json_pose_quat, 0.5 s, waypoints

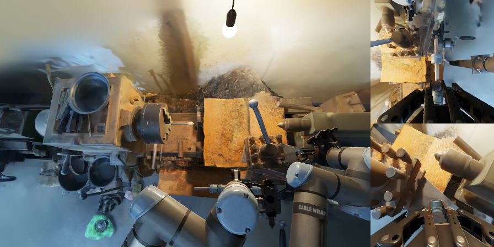R 528 -567 207, 15 17 -97, 39 -91 -10, 29. L 420 -252 384, -2 -13 -99, -100 9 0, 25. Camera 506 -167 1050, 24 11 -97, -7 -99 -13
{"right": {"position": [0.528, -0.567, 0.207], "rotation": [0.067, -0.974, -0.196, -0.091], "gripper": 0.029}, "left": {"position": [0.420, -0.252, 0.384], "rotation": [0.051, 0.673, -0.737, 0.044], "gripper": 0.025}}

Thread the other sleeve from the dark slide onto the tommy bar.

{"right": {"position": [0.528, -0.577, 0.237], "rotation": [0.067, -0.974, -0.195, -0.093], "gripper": 0.000}, "left": {"position": [0.420, -0.252, 0.383], "gripper": 0.000}}
